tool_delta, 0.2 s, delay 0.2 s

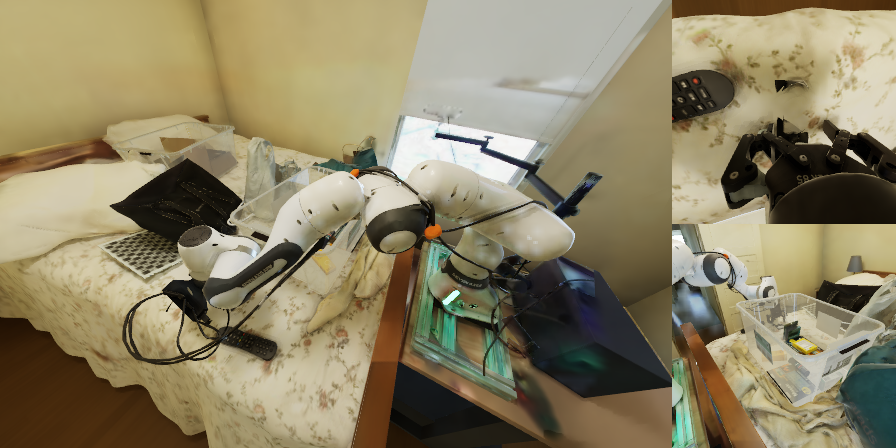R -352 670 372, -14 99 9, -84 -16 52, 86. Camera 679, 4 63 78, 100 -7 0

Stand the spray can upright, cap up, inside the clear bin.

R500497498501500500499
